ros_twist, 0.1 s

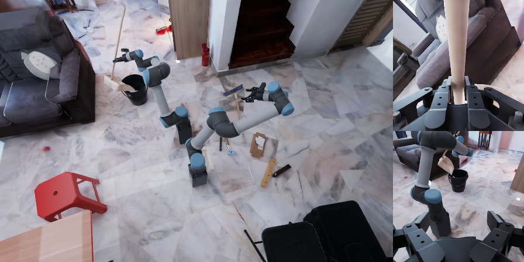R 450 32 840, -60 67 -43, 74 67 0, 85. L -483 909 669, -88 32 -35, 47 63 -61, 17. Camera -175 -786 1945, 15 48 -86, 96 -29 0

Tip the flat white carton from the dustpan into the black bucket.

right_twist: {linear: {x: 0.000, y: 0.000, z: 0.000}, angular: {x: 0.00, y: 0.00, z: 0.00}}
right_gripper: {position: 0.085}
left_twist: {linear: {x: 0.044, y: 0.031, z: -0.005}, angular: {x: -0.12, y: 0.11, z: 0.00}}
left_gripper: {position: 0.000}
